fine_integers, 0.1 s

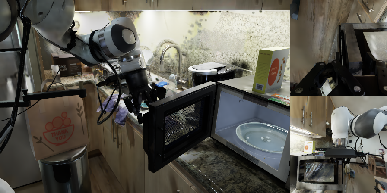R 453 252 225, 15 -34 -93, 92 40 0, 53. Camera 213 -420 573, 31 88 -35, 94 -33 0
45274,25179,22459,15345,23500,-2972,5281

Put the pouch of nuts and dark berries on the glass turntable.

44728,28847,24263,15073,23527,-2917,5266
